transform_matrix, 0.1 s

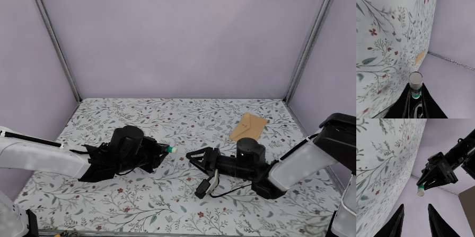R 239 -37 123, 36 92 -16, -28 27 92, 44. L 273 53 130, 64 -62 -45, 49 -12 86, 18. Camera -175 -7 646, 76 2 -65, 2 -100 -2
right matrix: -0.888 -0.282 0.363 0.239 0.288 0.275 0.917 -0.037 -0.359 0.919 -0.162 0.123; gripper: 0.044
left matrix: 0.591 0.490 0.641 0.273 0.774 -0.119 -0.622 0.053 -0.229 0.863 -0.450 0.130; gripper: 0.018

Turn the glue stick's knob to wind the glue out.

right matrix: -0.869 -0.307 0.387 0.246 0.314 0.261 0.913 -0.035 -0.381 0.915 -0.131 0.135; gripper: 0.045
left matrix: 0.589 0.488 0.644 0.274 0.775 -0.113 -0.622 0.052 -0.231 0.865 -0.445 0.132; gripper: 0.000
